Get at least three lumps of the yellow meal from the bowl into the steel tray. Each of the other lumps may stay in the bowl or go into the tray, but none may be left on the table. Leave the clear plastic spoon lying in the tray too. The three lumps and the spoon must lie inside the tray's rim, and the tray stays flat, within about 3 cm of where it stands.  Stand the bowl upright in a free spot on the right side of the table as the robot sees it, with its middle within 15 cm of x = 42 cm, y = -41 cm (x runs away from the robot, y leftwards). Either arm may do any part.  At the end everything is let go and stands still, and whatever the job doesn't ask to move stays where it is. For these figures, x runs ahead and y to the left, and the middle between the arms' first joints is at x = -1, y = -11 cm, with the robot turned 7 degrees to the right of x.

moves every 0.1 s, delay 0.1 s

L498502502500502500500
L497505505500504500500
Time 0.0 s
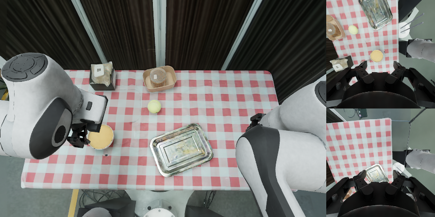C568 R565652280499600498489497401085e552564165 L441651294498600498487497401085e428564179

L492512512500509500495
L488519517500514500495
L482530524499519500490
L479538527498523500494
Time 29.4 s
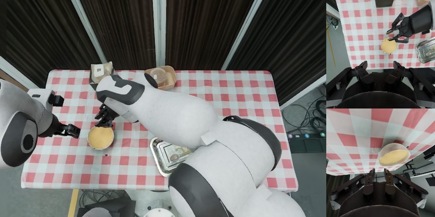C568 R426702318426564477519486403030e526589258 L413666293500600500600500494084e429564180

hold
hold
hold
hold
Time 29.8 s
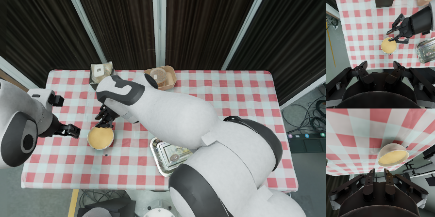C568 R426702317427564477519486403030e527589258 L413666293500600500600500494084e429564180

hold
R500502501
R500505501
R500510501
R500516501
R499515501
R498518502
R497519503
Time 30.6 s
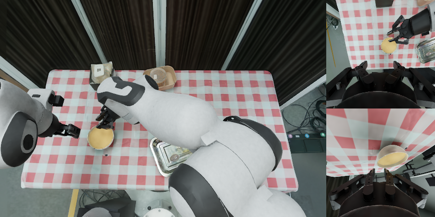C568 R427703316427564476519486403030e527589258 L413666293500600500600500494084e429564180

R497519504
R496516504
R495516505
R495515505
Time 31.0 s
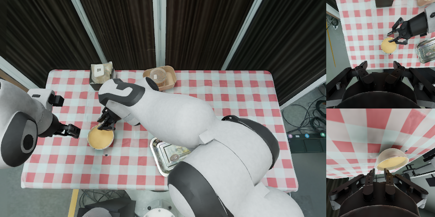C568 R427707316427564476519485403030e526590259 L413666293500600500600500494084e429564180

R494513506
R494513506
R493512506
R493511507
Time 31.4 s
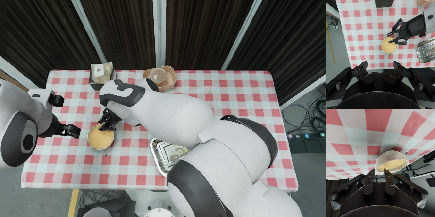C568 R428708315427564476519485403030e526591259 L413666293500600500600500494084e429564180

R493510507
R493509507501500501489
R492509507501500502489
R492508507501500502479
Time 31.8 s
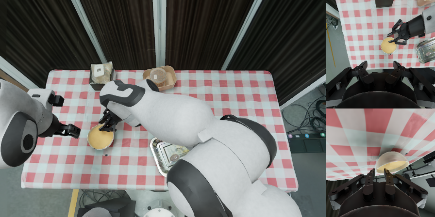C568 R428709315427565476519485403020e526592260 L413666293500600500600500494084e429564180

R492509506500500501489
R493508506500500501481
R494507503500499501491
R496505503500499501491
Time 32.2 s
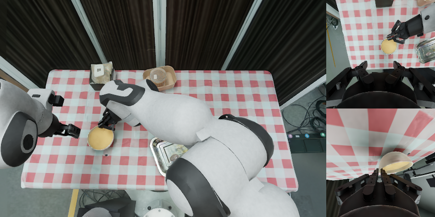C568 R427710316427564477518486403006e525593260 L413666293500600500600500494084e429564180

R499503502
R500503501
R500503501
R500503501
R500503501
R500503501
R500502501
R500502501
R500502501
R501501501
R501500501
R506493501
R511487501
R526478500500499499496
R540469500
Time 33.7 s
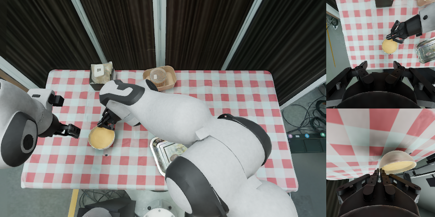C568 R426711317426563477518486403004e526594261 L413666293500600500600500494084e429564180

R553465497501499497496
R560463491501498495496
R563463486501498494496
R563467482501497492496
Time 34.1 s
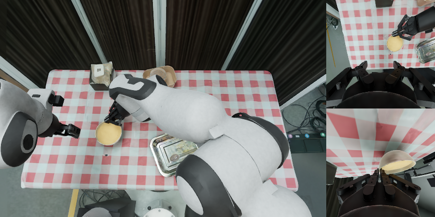C568 R436706321426564479517488402004e531589260 L413666293500600500600500494084e429564180

R563471481501497492496
R564475481501497491496
R549479482500498493496
R550481482500498493496
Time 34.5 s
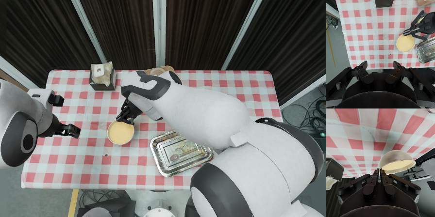C568 R451701320429568480517489402004e536581254 L413666293500600500600500494084e429564180

R551482482501498493496
R557482483501498492496
R548482484500498493496
R550481484500498493496
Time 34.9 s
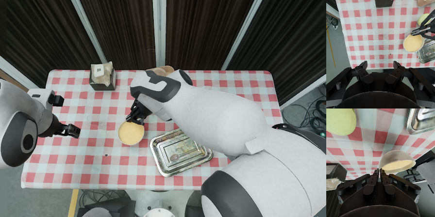C568 R462700319433572481516490402004e539577250 L413666293500600500600500494084e429564180

R552481483501498493496
R558481483501498492496
R547482483500498494496
R549482483500499494496
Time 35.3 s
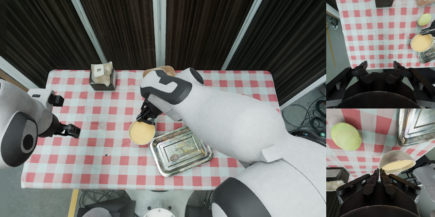C568 R473699319436575483516491402004e542573247 L413666293500600500600500494084e429564180

R551483483500499494496
R557484482501499492496
R547484482500498494496
R548484482500499494496
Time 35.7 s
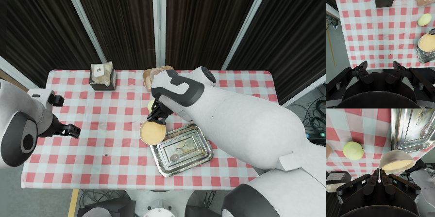C568 R487698319441579484516492402004e546570243 L413666293500600500600500494084e429564180

R550484482500499494496
R556485482501499493496
R546485482500499494496
R547485481500499494496
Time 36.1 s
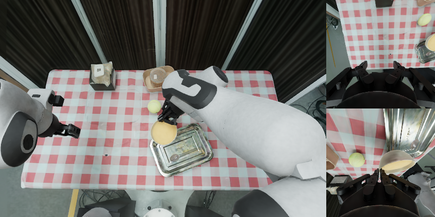C568 R497697319444581485515493401004e548568241 L413666293500600500600500494084e429564180

R549485481500499493496
R554486481501499493496
R544486482500499494496
R546487482500500494496
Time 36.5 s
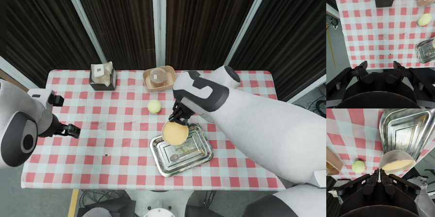C568 R508697318448584486516494401004e550566238 L413666293500600500600500494084e429564180

R547488481500500494496
R549489481500499494496
R543488481500499495496
R539489482500500495496
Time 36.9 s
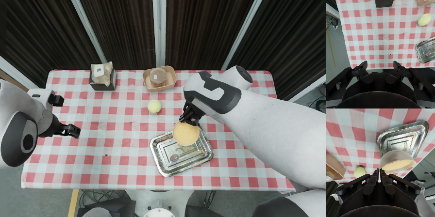C568 R520698318452587488515494401004e553565236 L413666293500600500600500494084e429564180

R533489482500500495496
R530489482500500496496
R527489482500500496496
R525489483500500496496
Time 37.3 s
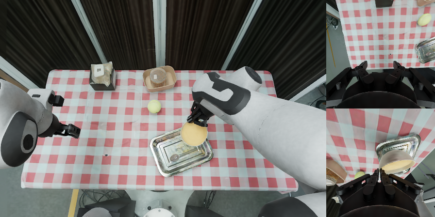C568 R527698317454588488515495401004e554565235 L413666293500600500600500494084e429564180

R523489483500500496496
R521489484500500496496
R520489484500500496496
R520490484500500496496
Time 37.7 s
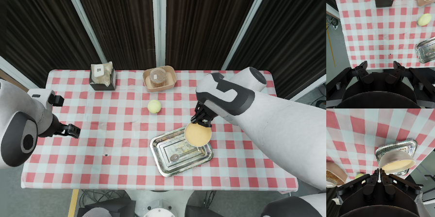C568 R531699317455589488515495401004e555565235 L413666293500600500600500494084e429564180

R520490484500500497496
R517489484500500497496
R515489485
R512488485
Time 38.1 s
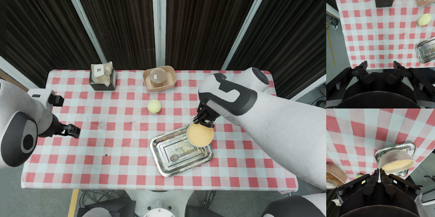C568 R534699317456589488515495401004e555565235 L413666293500600500600500494084e429564180

R511488485
R511488485
R511488485
R509488487
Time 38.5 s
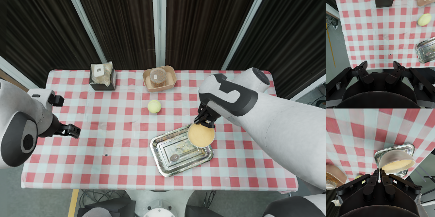C568 R535699316457589488516494401004e556564234 L413666293500600500600500494084e429564180

R505488491
R501489496
R499493499
R498497501
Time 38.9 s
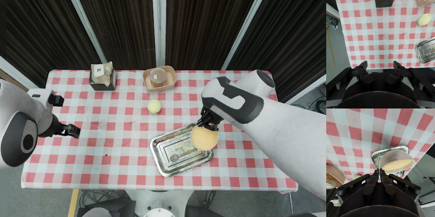C568 R537696312458590489516495401004e556562230 L413666293500600500600500494084e429564180

R498501502
R499504502
R499504502
R499504503
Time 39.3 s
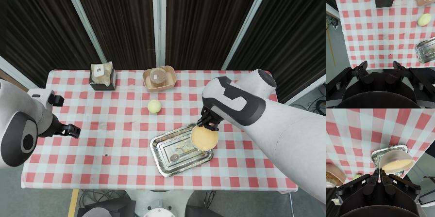C568 R537695312458590489515495401004e556562229 L413666293500600500600500494084e429564180

R499504503
R499504503
R499504503
R499503503
R499501504
R499500505
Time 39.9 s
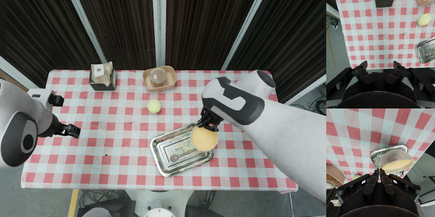C568 R537696312458590488515494401004e556562229 L413666293500600500600500494084e429564180

R499499504
R499499502
hold
hold
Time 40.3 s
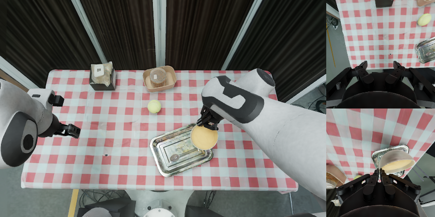C568 R537696313458590488515494401004e556563230 L413666293500600500600500494084e429564180

hold
R499501499501500498496
R498501499502500495496
R497503498505500489496
R495505497507500484496
R493506493509500480496
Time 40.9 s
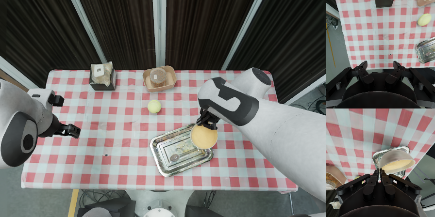C568 R536697314464593490515495401004e555562230 L413666293500600500600500494084e429564180

R491504489510501479496
R491502487511501478496
R492499485511501478496
R493498485512501478496
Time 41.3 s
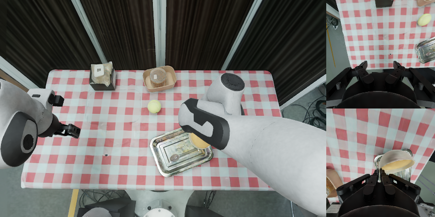C568 R533701314488599497516499401004e551562229 L413666293500600500600500494084e429564180

R493498486512501479496
R493498487511500480496
R493498488510500481496
R493498489510500482496
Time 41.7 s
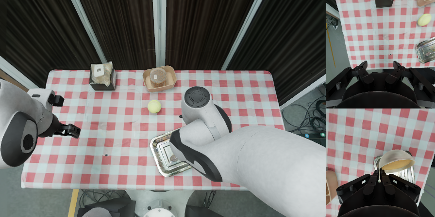C568 R529702312516598510517507402004e549562227 L413666293500600500600500494084e429564180

R494499489509501482496
R494499490508501482496
R494499492507501482496
R493499496507500482496
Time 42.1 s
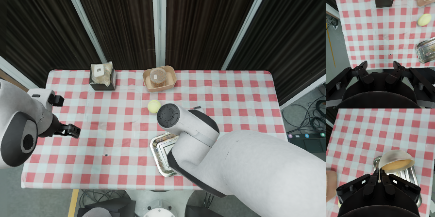C568 R527702309532593518518512402004e546562226 L413666293500600500600500494084e429564180

R492500498507500482496
R491502499506500483496
R491503499506500484496
R494504500503500489496
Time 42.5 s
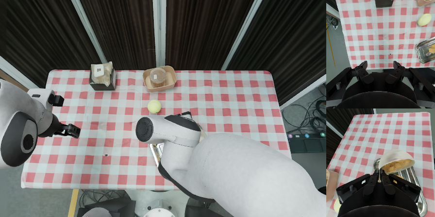C568 R524701308548584525521516404004e542563227 L413666293500600500600500494084e429564180

R496504500503500489496
R497503499503501489496
R498502499504501487496
R495502498504500487496
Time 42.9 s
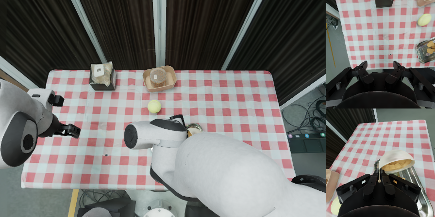C568 R522702307557577528522518404004e538565230 L413666293500600500600500494084e429564180

R495503498503500490496
R497503498502500492496
R500502499501500495496
R503501500500500496496
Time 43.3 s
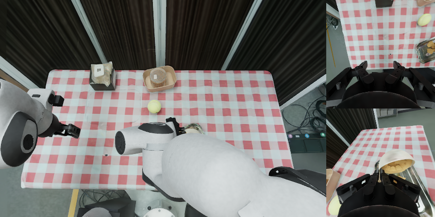C568 R520702307564571531524520405004e534567232 L413666293500600500600500494084e429564180

R504501500
R504501499
R503501498
R502502498
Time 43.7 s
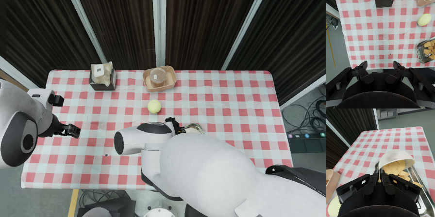C568 R520702307565569531524520405004e533567233 L413666293500600500600500494084e429564180

R501502498
hold
hold
hold
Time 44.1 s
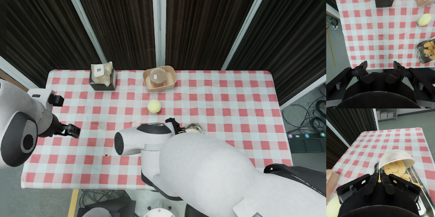C568 R521703307566569530524519405004e533567233 L413666293500600500600500494084e429564180

hold
hold
R501499501499500502496
R502498501498500504496
R505496502496500509496
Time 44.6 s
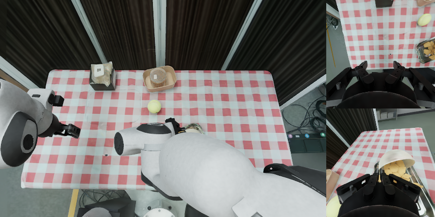C568 R521703307566569530524519405004e533567233 L413666293500600500600500494084e429564180

R509495503494500515496
R515491504491500521496
R520487501489501525496
R523485497489501527496
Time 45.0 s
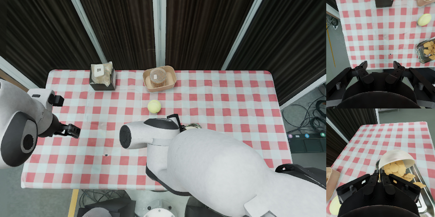C568 R521703310557577528523517404004e536566232 L413666293500600500600500494084e429564180

R522483494490501528496
R519484492490501528496
R517485492491501528496
R515486494491501528496
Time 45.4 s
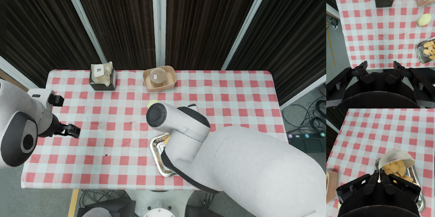C568 R527701312535592517519510402004e545562228 L413666293500600500600500494084e429564180

R514487496492501528496
R514486498493501527496
R515486500494501527496
R515485501495501526496
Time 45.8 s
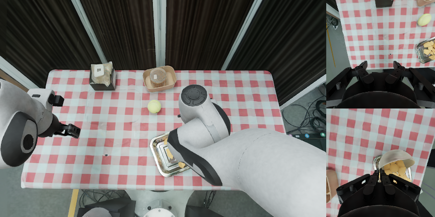C568 R530699311509600504517502401004e549561224 L413666293500600500600500494084e429564180

R515485502495502526496
R514484502494502525496
R512483504493502526496
R513481507493502526496
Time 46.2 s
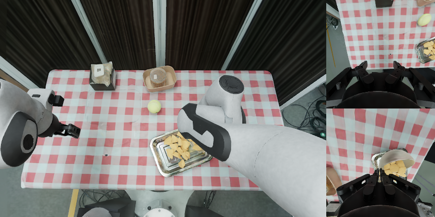C568 R533697311483598495516498401004e552560224 L413666293500600500600500494084e429564180

R514482510493502526496
R523484516493503526496
R531486522493503525496
R540492527494503523496
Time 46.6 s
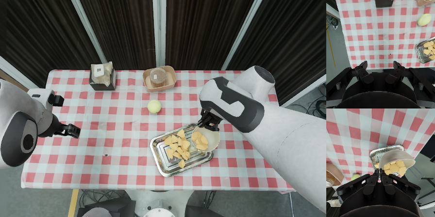C568 R539691311457589484518491402004e556562228 L413666293500600500600500494084e429564180

R544497531496503520496
R543501532497503518496
R541506531497503517496
R539510531497503517496
